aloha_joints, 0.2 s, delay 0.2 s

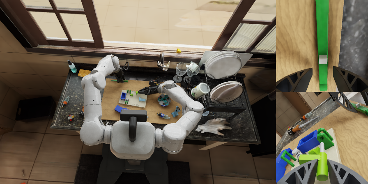R joints -30 -49 -1 -65 80 12 61, 433 -18 53, -7 96 -26, 80 -10 -59, 14. L joints 167 80 -113 -47 100 1 58, 554 131 34, -1 -28 -96, 100 -3 0, 39. Camera -178 -25 1209, 47 2 -88, 6 -100 1
[2.923, 1.402, -1.974, -0.820, 1.744, 0.011, 1.016, 0.43, -0.516, -0.855, -0.016, -1.139, 1.402, 0.214, 1.066, 0.15]

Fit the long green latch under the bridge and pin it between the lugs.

[2.941, 1.408, -1.977, -0.805, 1.742, 0.012, 1.009, 0.42, -0.516, -0.855, -0.016, -1.139, 1.402, 0.214, 1.066, 0.00]
